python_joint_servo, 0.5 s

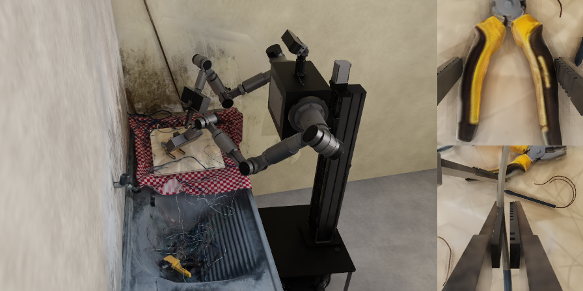R joints 154 -92 -99 -89 23 127 -8, 471 -170 138, 35 23 -91, 54 -84 -1, 5. L joints -127 -117 139 -67 -10 69 -5, 537 -106 47, 39 -52 -76, -80 -60 -1, 66. Camera 497 1559 1202, -9 -82 -56, -99 10 0
right.servo_j([2.689, -1.610, -1.731, -1.546, 0.393, 2.220, -0.134])
right.gripper.move(0.005)
left.servo_j([-2.218, -2.036, 2.433, -1.168, -0.182, 1.208, -0.082])
left.gripper.move(0.066)

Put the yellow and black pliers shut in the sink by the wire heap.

right.gripper.move(0.000)
left.servo_j([-2.209, -2.012, 2.439, -1.261, -0.187, 1.279, -0.094])
left.gripper.move(0.026)
